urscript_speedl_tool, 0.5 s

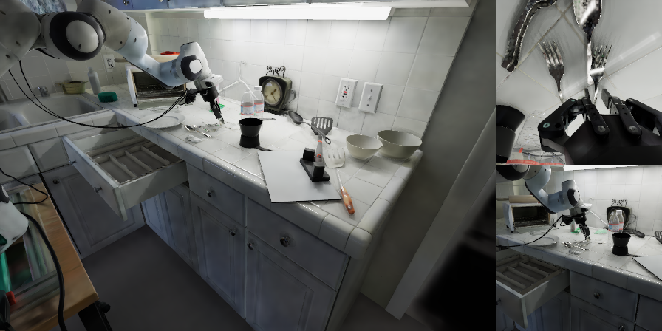R -121 399 1094, 35 94 4, -15 1 99, 30. Camera 419, 1 51 86, 100 -1 0

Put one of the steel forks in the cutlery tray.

speedl(in_tool([0.000, 0.000, -0.001, 0.00, 0.00, -0.01]), a=5)
rq_move(255)
